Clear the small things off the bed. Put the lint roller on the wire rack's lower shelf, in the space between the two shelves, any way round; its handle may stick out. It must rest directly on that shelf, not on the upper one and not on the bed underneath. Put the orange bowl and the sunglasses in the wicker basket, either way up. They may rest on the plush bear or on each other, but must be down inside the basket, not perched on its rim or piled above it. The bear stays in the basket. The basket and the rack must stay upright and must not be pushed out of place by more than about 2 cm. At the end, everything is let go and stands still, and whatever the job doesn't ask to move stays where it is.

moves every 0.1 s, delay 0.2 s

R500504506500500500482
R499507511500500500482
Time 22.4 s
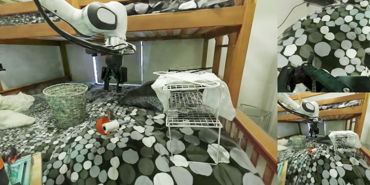C517 R468546398489597481428505569088e391448333

R499517526501500500485
R498524539
R497535556502501500500
R497541568503502500500
R498546577503502500500
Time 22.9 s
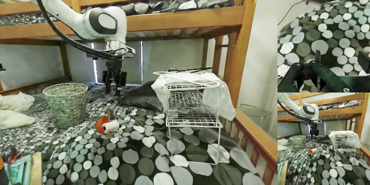C517 R467551403489598481427505568070e394449336

R499549581503502500500
R500550583503502501500
R501550584502502501500
R502550584502502500500
R504550584
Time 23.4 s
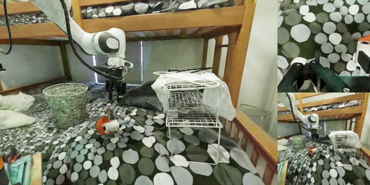C517 R464568429490598485427503568070e406454350

R504550581502502499500
R504549580
R505544572
R506540567501501499500
R506533557
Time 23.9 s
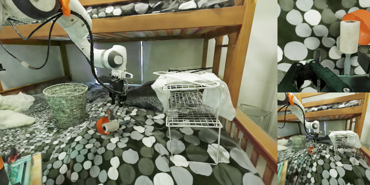C517 R462586457489599488427501568070e419467368

R506528549
R507520538501502498500
R506514529
R506508518
R506503511
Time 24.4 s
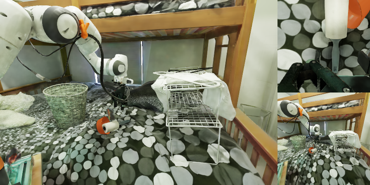C517 R461598474489599490427499568070e425480381

R505501507
R505500504
R504500503
R503501502
R502501502
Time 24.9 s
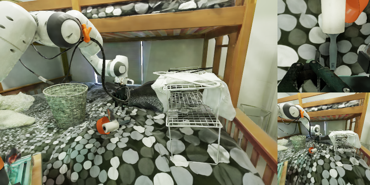C517 R462599477490599491427498569070e425483383

hold
hold
R501499498
R501499498
R500499498
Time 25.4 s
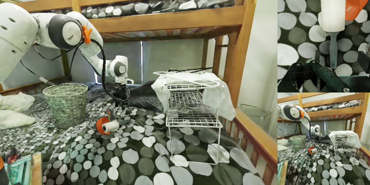C517 R463599478491599490428500569070e425484384

hold
hold
hold
R501505502499499501485
R502511504498499502485
R506525511497497504488
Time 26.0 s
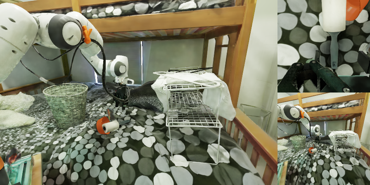C517 R463599478491599490428501569069e426485384

R509538518496496505500
R512550524495494506500
R514557529494493507500
R514556528496493506500
R514553526498494505500
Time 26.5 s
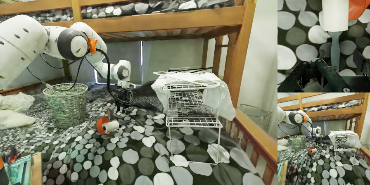C517 R464608480486598483427502568056e428496390

R512546522500496503500
R511540517501497502500
R509530512502498502500
R508523509502498501500
R507513507502498501500
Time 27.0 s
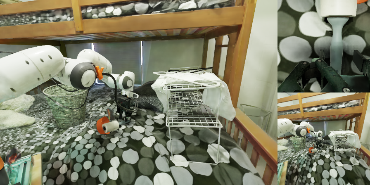C517 R465626485483596477424502565056e428522398

R506506506502498501500
R506502505502498501460
R506501504502498501460
R505501503502498501460e502504499
R505502502502498501460e502501499
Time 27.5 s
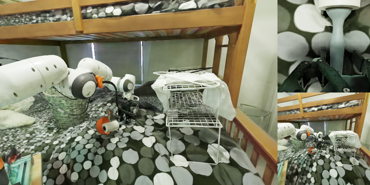C517 R466631487482596476424502565047e427532399

R504502501502498501469e502499499
R502502501502499501478e502497499
R501502500501500501478
R501502500501500500478
R501502500
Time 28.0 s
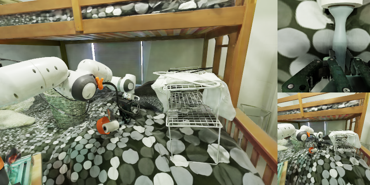C517 R467630487482596477423501563022e427534399

R501502500
R501502500
R501502500
R501502500
R501502500
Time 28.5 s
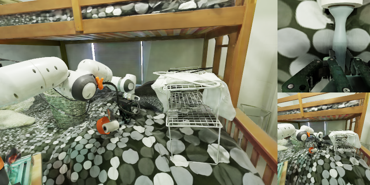C517 R467630487482596478423500563022e427533399

R501502500
R501502500
R501502500
R501502500
R501502500
R501502500
R505497498
R509492496
R515482490
R521472485501501500490
R516463477501504499490
R506465477501505500490
R493459470501507500490
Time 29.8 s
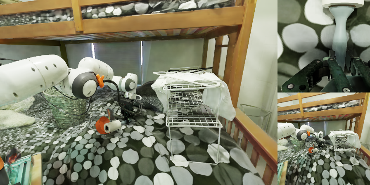C517 R472628486484597479423501564022e429529397

R478453461501512499490
R472456460501513499490
R462451445500516498490
R459466446498513499490
R456465432499518499490
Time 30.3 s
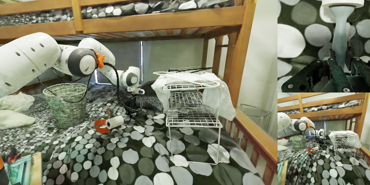C517 R478616482487598488430499571022e432506391

R457461423500522498490
R466454415501528497490
R472448409501531497490
R480451404501534498490
R486457403501536499490
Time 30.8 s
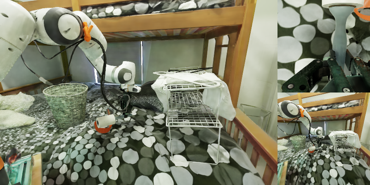C517 R472606462487599493450500587022e427480378

R491463403500537500490
R493467406500537500490
R494468410500537501490
R495468413500537501490
R496468416501537501490
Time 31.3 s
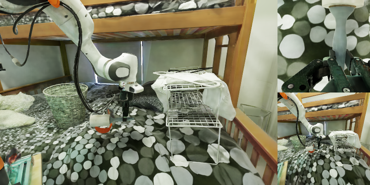C517 R476594426486599499494500600022e417460357

R498469418501537500490
R504470422501537500490
R509472426501537501490
R518474432502537502490
R525476436502538503490
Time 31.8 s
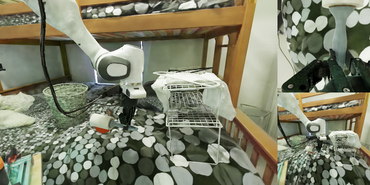C517 R483586393486599506541500591022e408452341

R534478442503538504490
R540480447504538505490
R548481455505537506490
R554483460505537507490
R557487472506537506490
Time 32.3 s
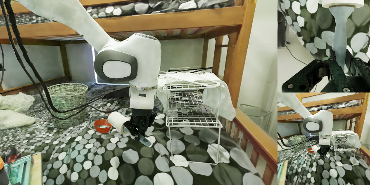C517 R498580365492598517579496561022e406450332

R559492482507536505490
R555496497508535503490
R553498506509534501490
R549499512508531499490
R544499514508528499490
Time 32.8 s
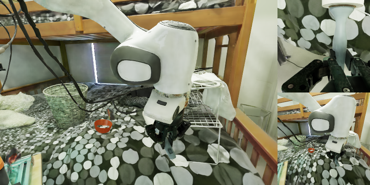C517 R519576350502596529598493516022e415453332

R537498515507523499490
R532497515506519499490
R524497515505515500490
R518496515504511500490
R512496516503507501490
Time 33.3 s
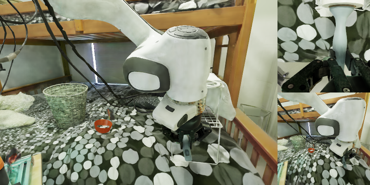C517 R534577350516593534598489483022e422456335

R507496517503504501490
R505495517503502501490
R503495517
R503495517
R503496517
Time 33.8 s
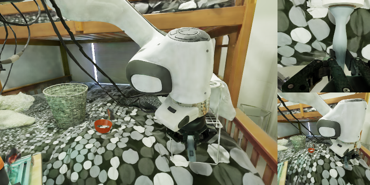C517 R537577349519592534596489476022e423457335

R502496515
R501498510
R500499504
hold
hold
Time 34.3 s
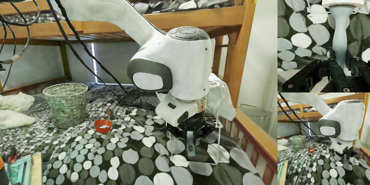C517 R538576354519592535596489475022e423457336

hold
R498500501
R498500502
R498499502
hold
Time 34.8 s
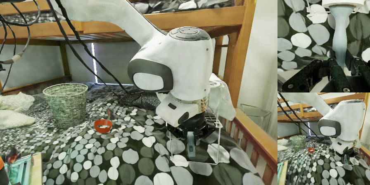C517 R538576353519592535596490475022e424457336

hold
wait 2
R500500506
R501500512
R503501526
R505503538
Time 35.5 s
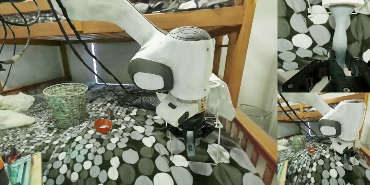C517 R538576354518592536596490475022e424457336

R508504550
R510506556
R512508552
R513509546497502498490
R513509537497502498490
